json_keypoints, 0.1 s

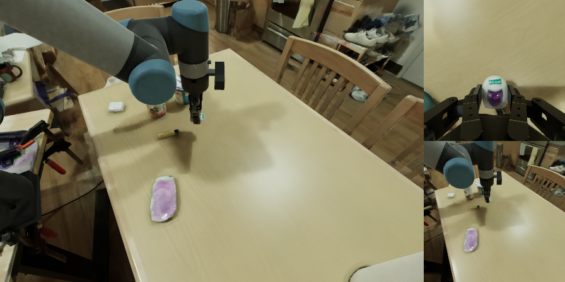R 551 1 80, -1 1 -100, -52 -85 0, 36. Camera 355 -431 530, 31 55 -78, 87 -50 0
{"arm": {"points": [551.5, 0.3, 200.3, 565.1, 24.9, 80.4, 536.2, -22.7, 80.3]}}

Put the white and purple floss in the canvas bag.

{"arm": {"points": [579.0, 92.6, 252.7, 583.1, 101.9, 132.7, 573.3, 84.5, 132.7]}}
